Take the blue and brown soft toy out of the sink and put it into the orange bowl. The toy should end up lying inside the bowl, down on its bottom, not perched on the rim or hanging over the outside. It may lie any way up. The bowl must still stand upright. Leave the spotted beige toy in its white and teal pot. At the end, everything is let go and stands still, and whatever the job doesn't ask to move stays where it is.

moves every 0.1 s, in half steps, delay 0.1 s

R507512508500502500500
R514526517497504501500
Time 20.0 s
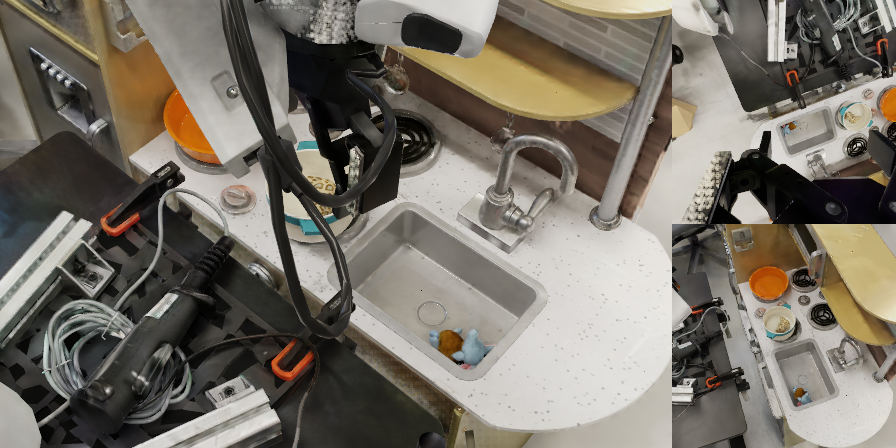C552 R497624359492599513450484585088e390539311

R532558536497510501500
R547584556495516502500
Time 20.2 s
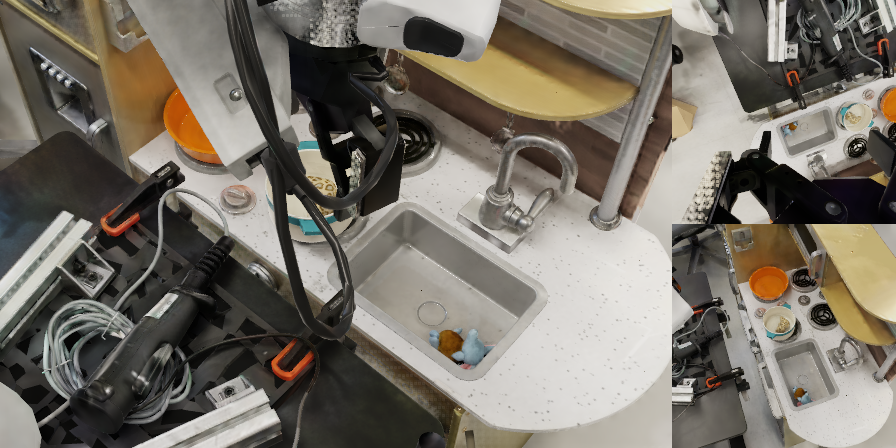C552 R498626359492599513450485585088e391538312

R559616574491524504500
R568636584488532505500
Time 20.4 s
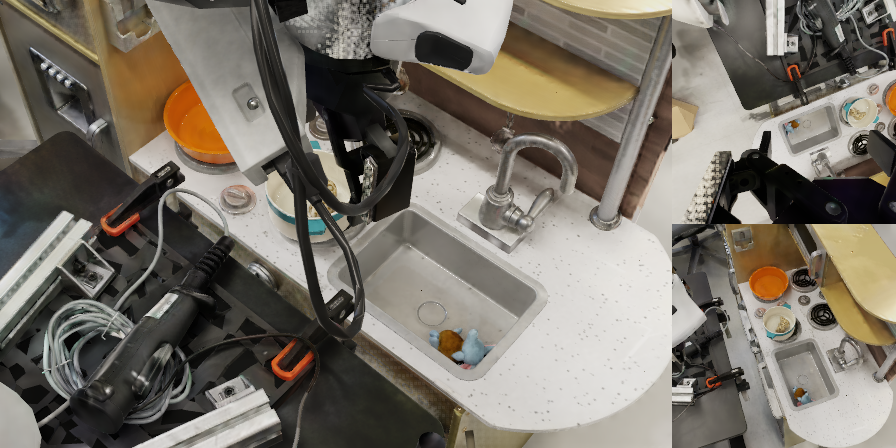C552 R500630361493599513452485587088e394537313

R573650587484538507500
R574656585483542506500
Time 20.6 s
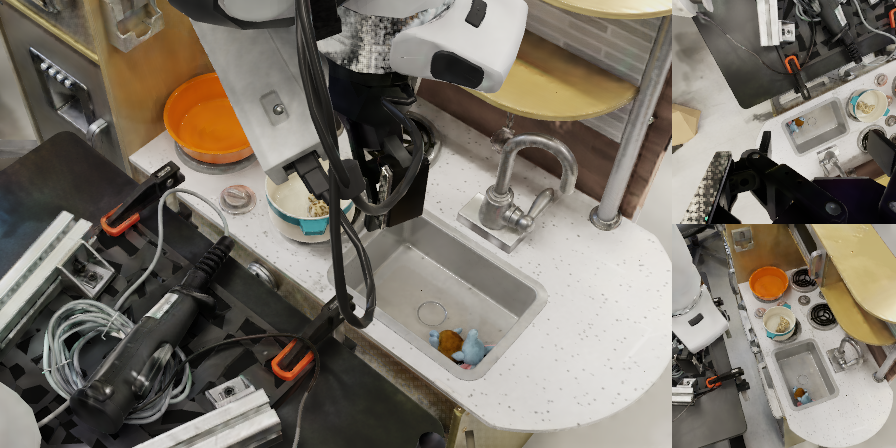C552 R504638367493599511458487590088e402533318

R578658582482544508482
R580656582480546507482
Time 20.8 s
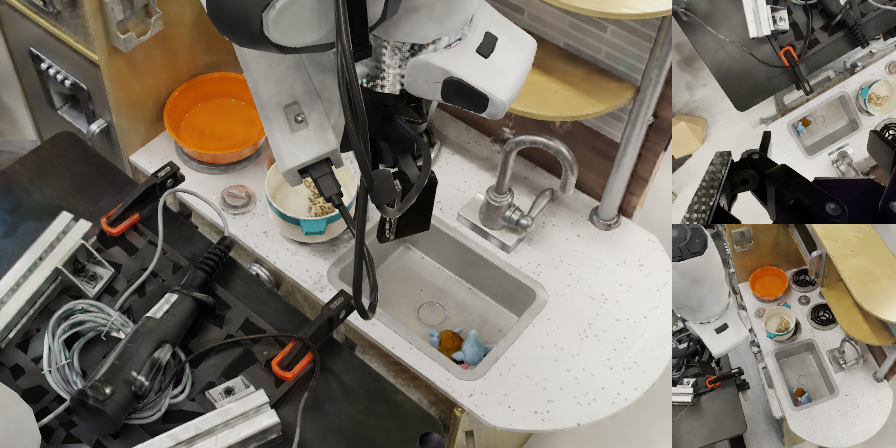C552 R508652374492599508470490595087e417530328

R583658581480550507484
R584660579480552507495
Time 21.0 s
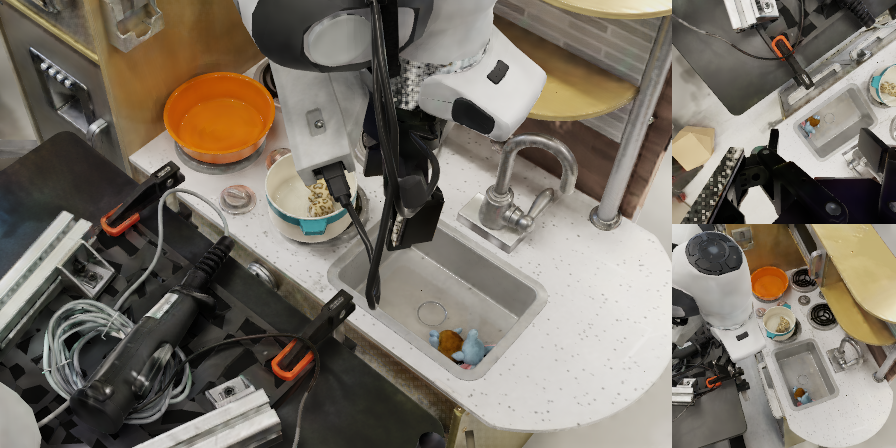C552 R513663379491600504480494598073e429531338

R582664578480552507500
R581668577478552506500
